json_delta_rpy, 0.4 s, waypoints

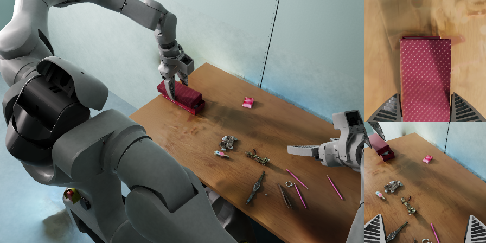R 494 -307 232, 41 58 -70, 82 -58 0, 119. L 565 255 65, 19 -4 -98, -98 -4 -19, 73. Camera -224 -457 983, 52 46 -72, 66 -75 0

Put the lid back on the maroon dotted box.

{"right": {"position": {"x": 0.6, "y": 0.0, "z": -0.5}, "rotation": {"roll": -0.3, "pitch": 0.3, "yaw": 0.0}, "grip": 1.00}, "left": {"position": {"x": 8.0, "y": -9.0, "z": -6.0}, "rotation": {"roll": 0.0, "pitch": -0.1, "yaw": 0.0}, "grip": 0.58}}
